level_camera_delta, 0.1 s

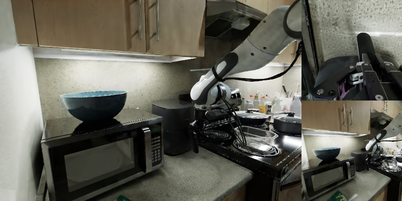R 254 331 798, -12 98 14, -84 -2 -55, 15. Camera 468, 0 15 99, 100 3 0

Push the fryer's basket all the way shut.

R491506513500500497499
